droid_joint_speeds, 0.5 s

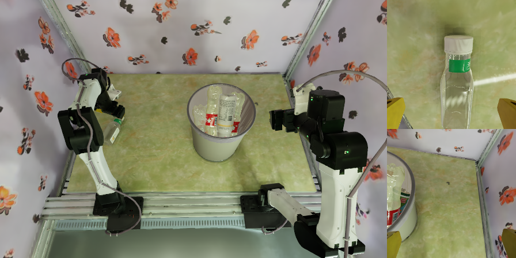R joints 6 54 96 -80 10 -7, 196 -315 405, 80 -9 -60, 3 -98 19, 93. L joints 8 115 99 -68 -4 27, 402 381 111, 8 8 -99, -30 -95 -10, 85. Camera -180 -1 942, 51 -1 -86, -2 -100 0

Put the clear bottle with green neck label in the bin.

[0.00, 0.00, 0.00, 0.00, 0.00, 0.00, 0.00, 0.05, 0.03, -0.01, -0.01, 0.00, 0.02, 0.09]
